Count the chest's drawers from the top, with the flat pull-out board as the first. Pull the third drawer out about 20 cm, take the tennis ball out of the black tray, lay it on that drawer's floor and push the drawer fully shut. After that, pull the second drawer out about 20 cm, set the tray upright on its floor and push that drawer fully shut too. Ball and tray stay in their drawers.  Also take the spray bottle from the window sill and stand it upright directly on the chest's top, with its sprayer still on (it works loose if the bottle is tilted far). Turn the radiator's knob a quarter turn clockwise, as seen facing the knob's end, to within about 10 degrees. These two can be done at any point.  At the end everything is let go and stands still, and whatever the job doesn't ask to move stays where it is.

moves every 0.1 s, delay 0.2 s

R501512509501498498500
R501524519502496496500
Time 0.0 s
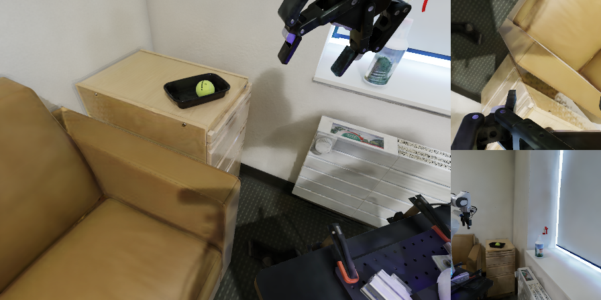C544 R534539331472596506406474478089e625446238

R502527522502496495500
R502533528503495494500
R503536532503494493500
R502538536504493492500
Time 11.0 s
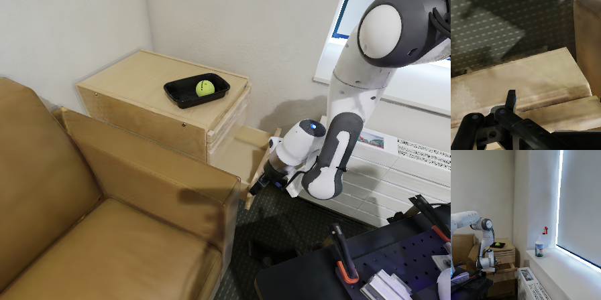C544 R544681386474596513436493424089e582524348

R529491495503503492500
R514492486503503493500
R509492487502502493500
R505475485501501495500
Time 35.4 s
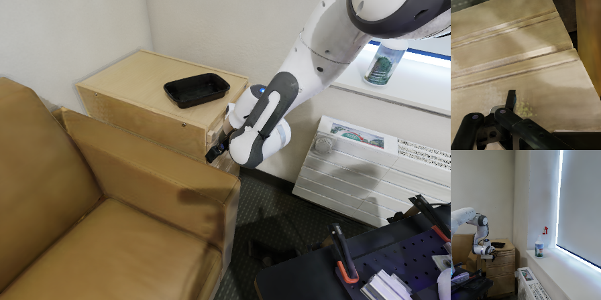C544 R503659405468592523435496424089e570514343

R561487515502502498500
R572486510502503497500
R570486511503503497500
R576485508503503496500
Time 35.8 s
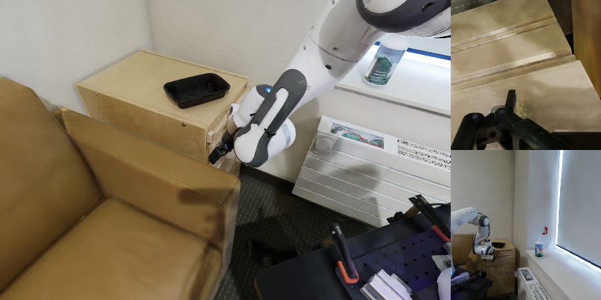C544 R508659403467592521435494424089e574513345

R579485507503503495500
R570484511503503495500
R570484511503503495500
R572484509503503495500
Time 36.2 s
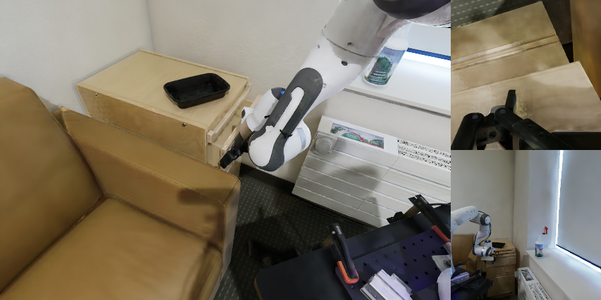C544 R516659399468593520435494424089e578510346

R578483507503503496500
R569483511504503496500
R570483511504503496500
R572483509504503496500
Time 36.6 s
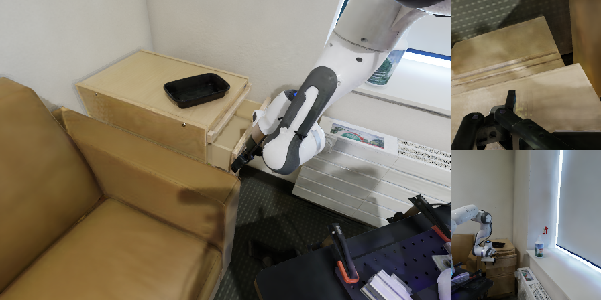C544 R526659394470594518436494424089e581507347

R576482507503503496500
R568482511503503496500
R566482512503504496500
R566482512504504496500
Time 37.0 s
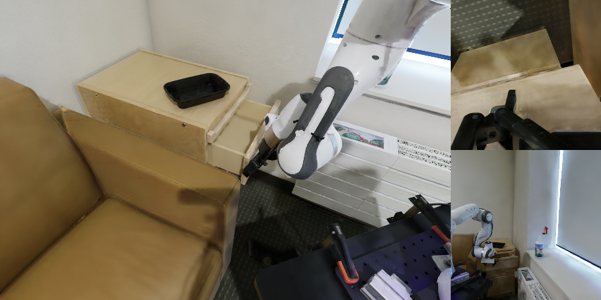C544 R536659390471594517436494424089e585504348

R569481510504504496500
R567481511505503496500
R563481513504503496500
R545482505505504497500
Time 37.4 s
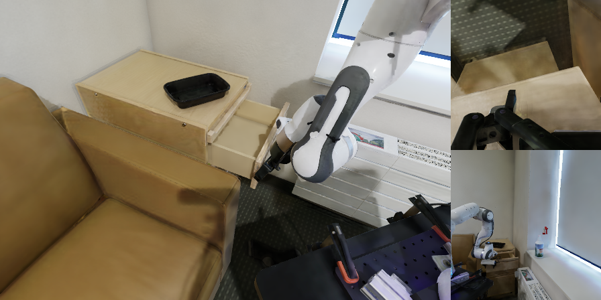C544 R546659385473595515436494424089e589502348

R528483496505504498500
R513485487505504498500
R508485487504503498500
R503471481503503499500
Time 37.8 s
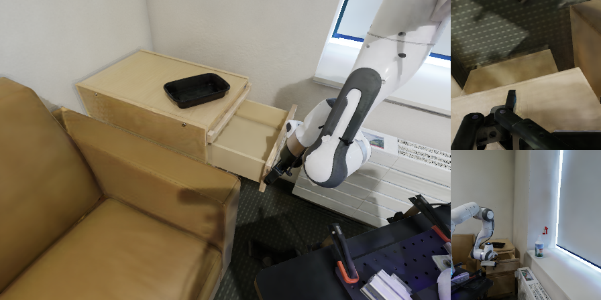C544 R552659382475595517435496424089e589501348

R500457477502503500500
R502436480500509502500e503438478
R505420485498515502500e512422472
R506431489498514502500
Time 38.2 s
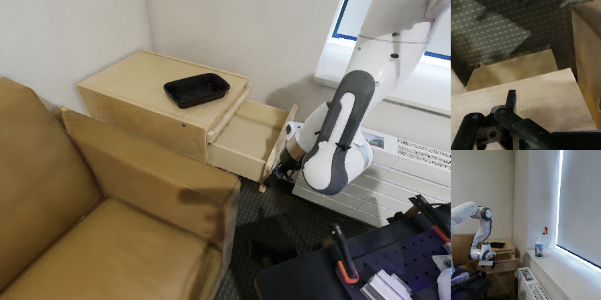C544 R551656379476595519434498425089e584498346

R505429490496517503500
R505429491494520503500
R500434497491524504500
R496438503490526503500
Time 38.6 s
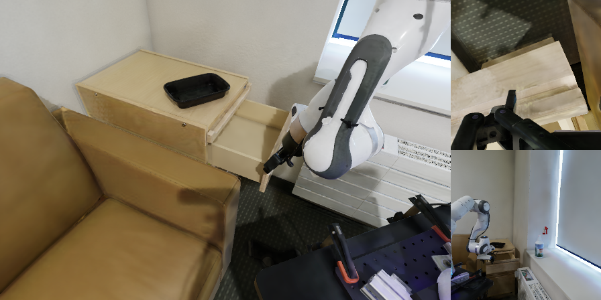C544 R549640380476595522425496434089e585483340

R492447508489526503494
R489455511489527503494
R486461513489527504493
R485465517489527504500
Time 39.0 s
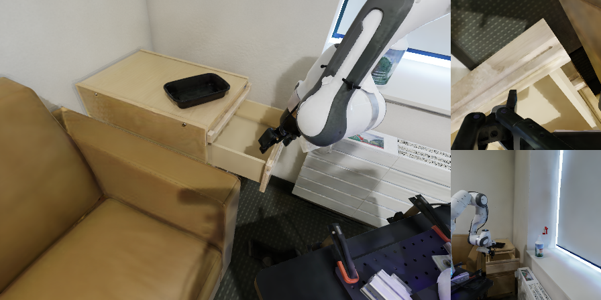C544 R545625384478596519412489454085e589470333

R485467519489527504495
R485468521489527503500
R485468522489527503495
R484469522489527503500
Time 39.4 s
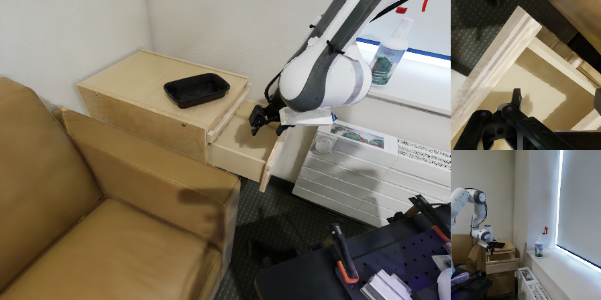C544 R538617390478596514404481478078e589465329

R481469521490527503495
R480471522490527502500
R480472522491528502494
R480473524492528501500
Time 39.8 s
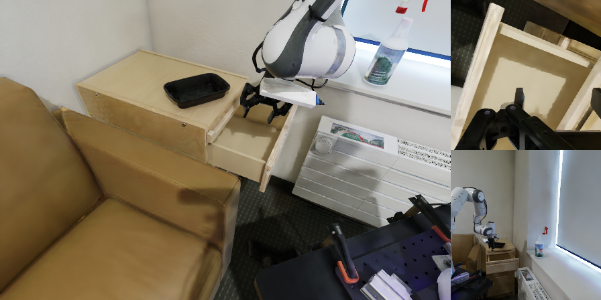C544 R529608398476597509403476508071e587463327

R478475524493529501493
R477477525493529501500
R473481525495529501492
R471485527496530501500
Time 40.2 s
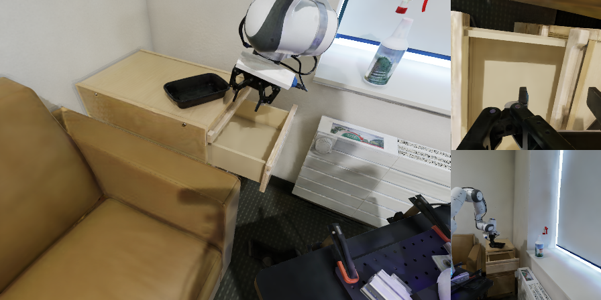C544 R520600405476597508410475534064e582464325

R481493520497522500500
R479497520498522499496
R477498522499523499500
R482499520500520498500
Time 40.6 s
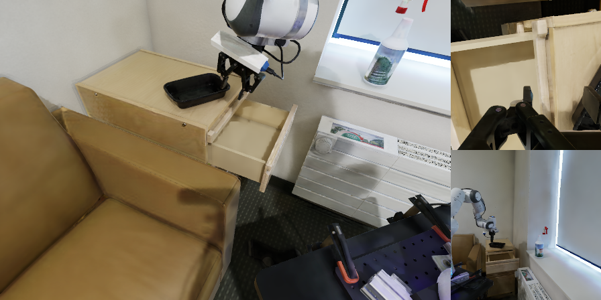C544 R510595411476597511420474554059e576466323

R478499520501520498495
R479499520501520498495
R480499521501519497500
R489500518501515497500
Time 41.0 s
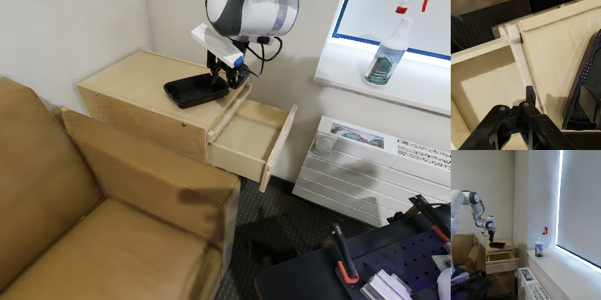C544 R502595415478596515429474566052e570469323

R493500517502513497494
R497501517502512497494
R498500516502512497500
R499500515501511497500
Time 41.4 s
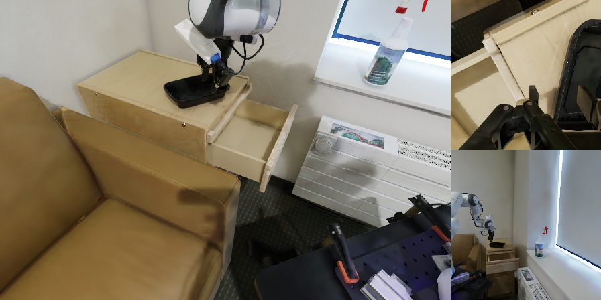C544 R494594418480596518439473575044e563474322

R500500513501510497500
R501500513501509497500
R502500513501508497500
R503499512501508497500
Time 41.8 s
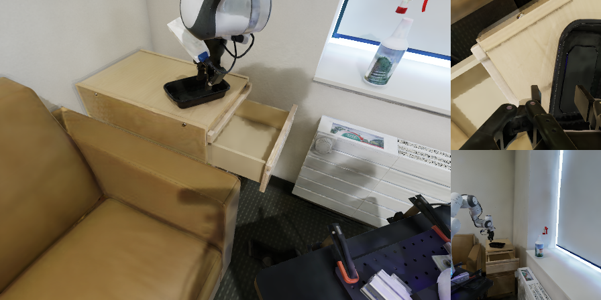C544 R491594420481596520444473578044e561476321

R504499512502508497500
R507499510502507497500
R509500509501505497500
R511500508501504497500
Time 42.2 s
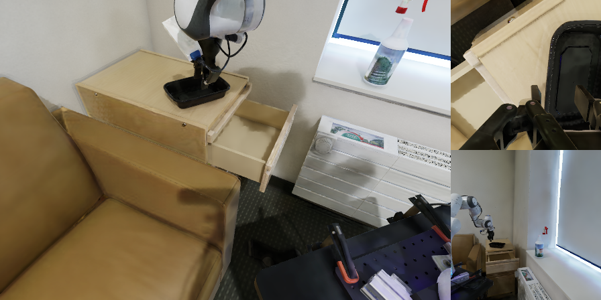C544 R488594421483596521448473581044e559478321

R512500508501504497500
R513500508501504497500
R513500507501504497500
R510499505500503498500
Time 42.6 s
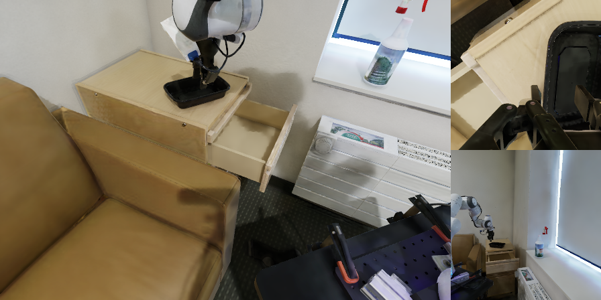C544 R488594422483596522448473581044e558479321

R506499503
R503499501
hold
hold
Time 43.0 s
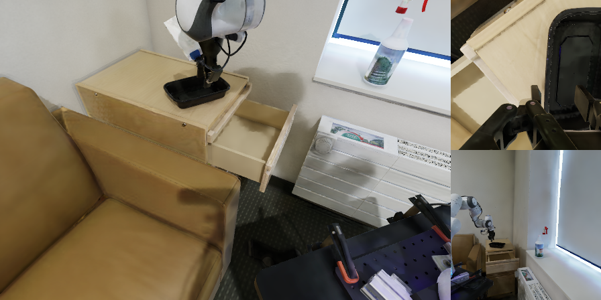C544 R490594423486596523450473582044e558479321

hold
R498514503
R496529506
R495532507
R493540510
R490543513
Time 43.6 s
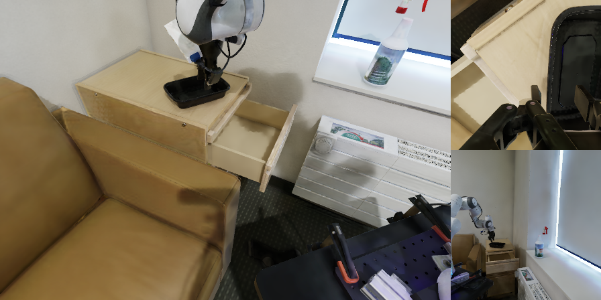C544 R491597424487597522450474583044e558481322

R489534513
R488532514502500503500
R487529514502500504500
R488522512502500504460
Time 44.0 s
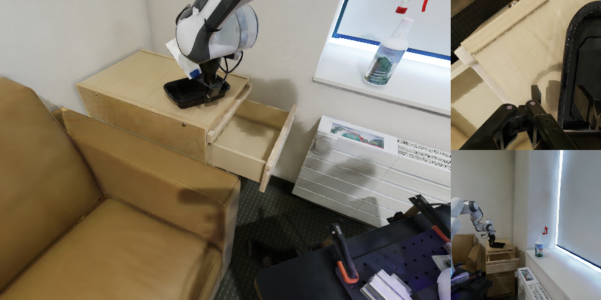C544 R491608425489597521449477583044e555489325

R489516511502500504460
R491509509502500504460
R491503507502500504470
R492500505502500504480
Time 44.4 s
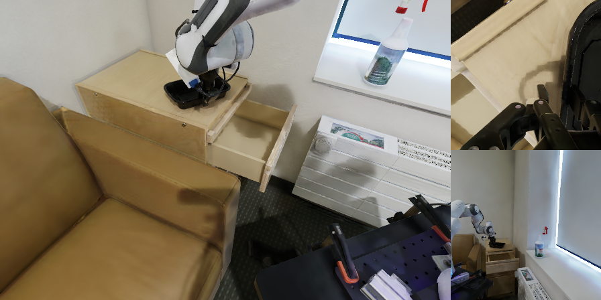C544 R490615427489597521449477583020e554495327

R493499504502500504489
R494500503501500504489
R494500503501500504490
R497488502501500504490
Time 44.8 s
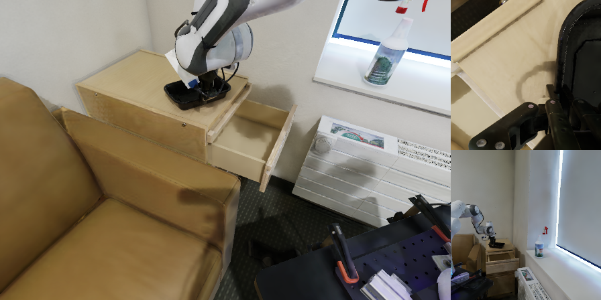C544 R489615427489597521449476582010e554496328

R500476501501500504490
R504463498501500503490
R507452494
R508461491
R509474488
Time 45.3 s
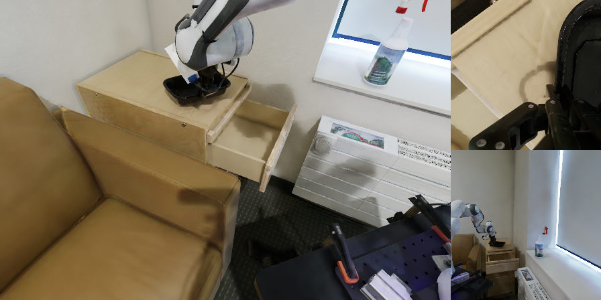C544 R488608430487596524450473582010e555493327

R510488487
R510497487
R508499488
R507498489
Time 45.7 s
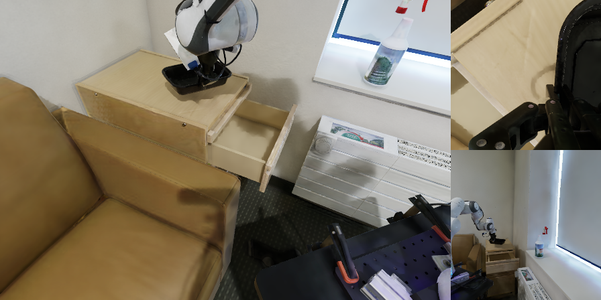C544 R489602430486596524451472582010e556488326

R504496491
R502495493
R500496496
R500499498
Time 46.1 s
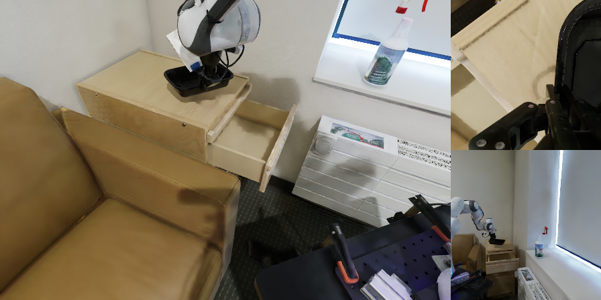C544 R490602427487596523450474582010e557486325

hold
R499502501
R498502502
R498501503
